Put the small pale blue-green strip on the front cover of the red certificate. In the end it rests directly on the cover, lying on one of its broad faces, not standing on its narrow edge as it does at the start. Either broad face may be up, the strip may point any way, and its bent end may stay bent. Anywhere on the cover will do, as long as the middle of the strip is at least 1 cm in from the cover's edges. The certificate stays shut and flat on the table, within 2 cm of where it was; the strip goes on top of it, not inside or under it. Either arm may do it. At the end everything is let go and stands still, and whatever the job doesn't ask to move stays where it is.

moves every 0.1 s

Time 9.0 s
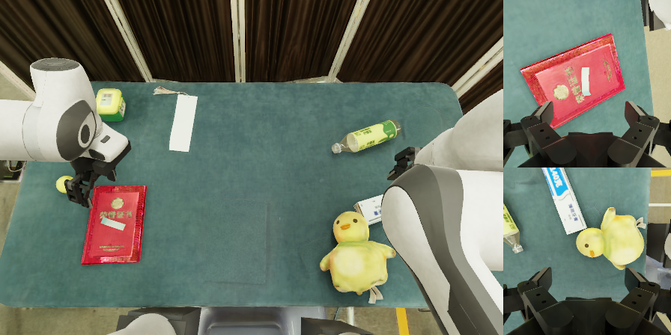C568 R572637288502600501493501400085e562553169 L412675305487591462471459413085e436546234

hold
hold
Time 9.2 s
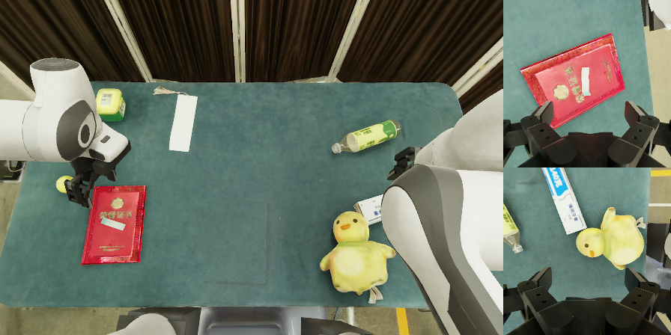C568 R572637288502600501493501400085e562553169 L412675305487591462471459413085e436546234

hold
hold
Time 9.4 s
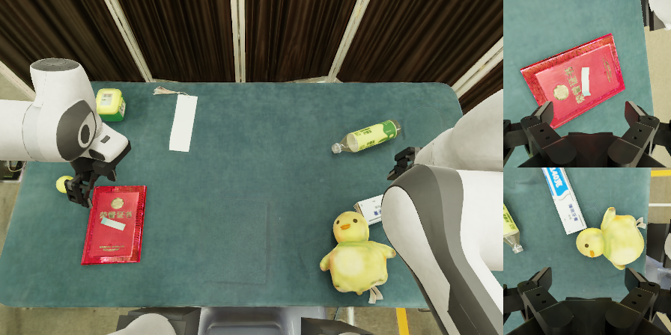C568 R572637288502600501493501400085e562553169 L412675305487591462471459413085e436546234

hold
hold
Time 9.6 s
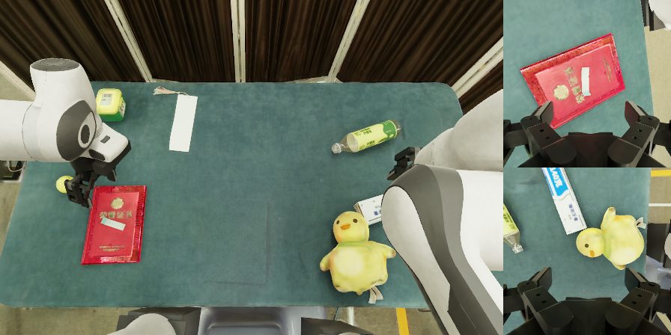C568 R572637288502600501493501400085e562553169 L412675305487591462471459413085e436546234

hold
hold
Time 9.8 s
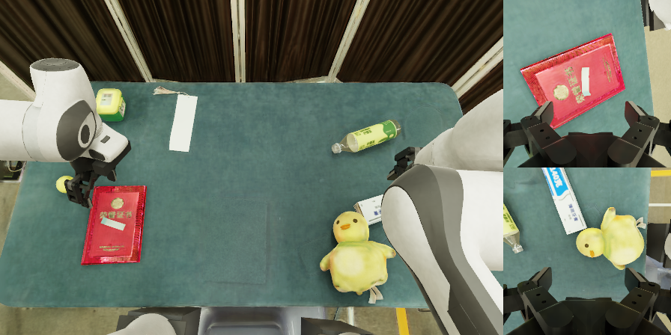C568 R572637288502600501493501400085e562553169 L412675305487591462471459413085e436546234

hold
hold
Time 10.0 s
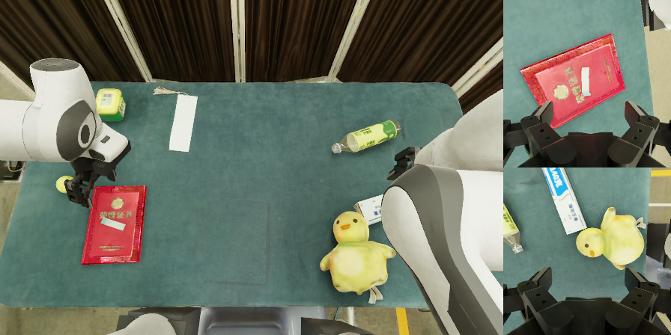C568 R572637288502600501493501400085e562553169 L412675305487591462471459413085e436546234

done
